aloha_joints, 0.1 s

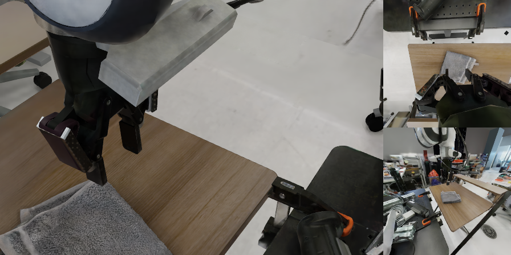R joints 1 10 3 -138 -4 146 7, 484 42 184, -4 -1 -100, -4 100 -1, 53. Camera 189 321 570, 44 -62 -65, -82 -58 0
[0.026, 0.169, 0.057, -2.416, -0.077, 2.545, 0.120, 0.59]

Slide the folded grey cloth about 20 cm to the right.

[0.040, 0.310, 0.052, -2.347, -0.089, 2.643, 0.169, 0.60]
